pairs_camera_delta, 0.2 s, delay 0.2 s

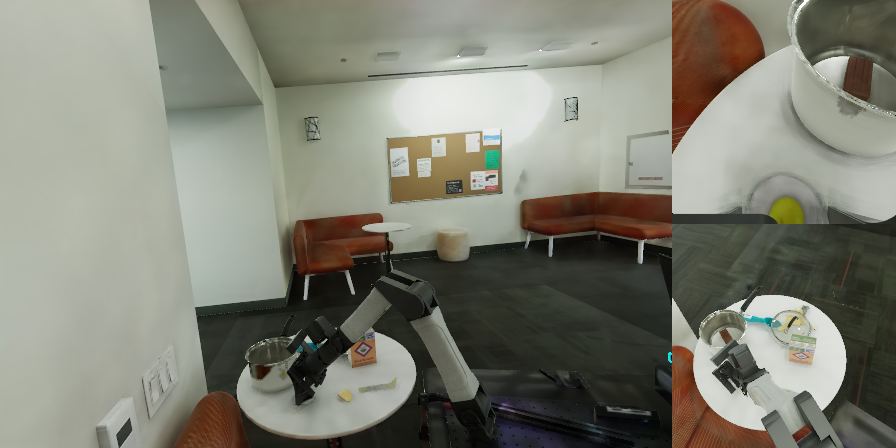R -96 510 983, -67 68 30, 26 -16 95, 74. Camera 646, -9 -99 -14

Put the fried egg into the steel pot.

position x=+1 y=+4 z=+2 rotation rx=+0.0 ry=+0.1 rz=-0.2 grip=-1
